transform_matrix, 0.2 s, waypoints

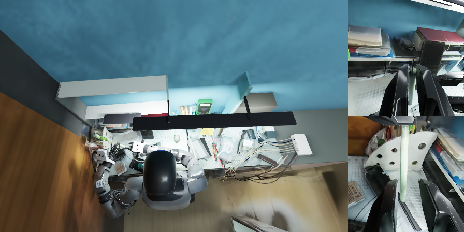R 216 205 155, 28 92 -29, 96 -23 19, 22. L 216 257 202, 92 -33 -19, -27 -93 27, 7. Camera -25 -38 1046, 42 -2 -91, -6 -100 -1
right matrix: -0.105 0.956 0.276 0.216 0.327 -0.229 0.917 0.205 0.939 0.186 -0.288 0.155; gripper: 0.022
left matrix: 0.267 -0.272 0.925 0.216 0.193 -0.925 -0.327 0.257 0.944 0.265 -0.194 0.202; gripper: 0.007

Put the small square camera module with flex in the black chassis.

right matrix: -0.101 0.988 0.120 0.199 0.484 -0.056 0.873 0.159 0.869 0.146 -0.472 0.150; gripper: 0.018
left matrix: 0.266 -0.228 0.937 0.211 0.183 -0.942 -0.281 0.267 0.946 0.246 -0.209 0.202; gripper: 0.000
